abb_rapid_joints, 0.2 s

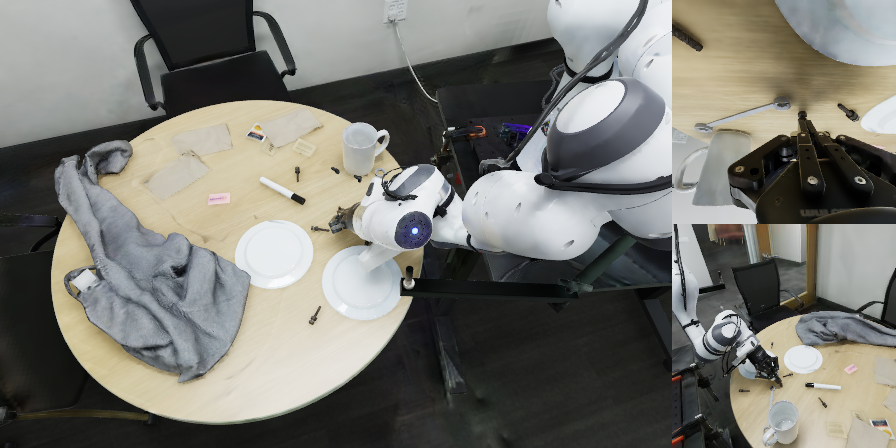R joints 68 77 -39 -135 9 185 108, 435 -54 35, 25 -63 -73, 93 38 -1, 5. Camera 546 524 925, -9 -53 -85, -99 16 0
MoveAbsJ [67.9,76.8,-38.5,-135.0,8.6,184.7,107.7], vmax, fine, tool0;
g_MoveTo 4.7;

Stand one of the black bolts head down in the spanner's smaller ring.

MoveAbsJ [68.2,78.5,-38.9,-133.5,9.3,185.0,107.7], vmax, fine, tool0;
g_MoveTo 0.0;
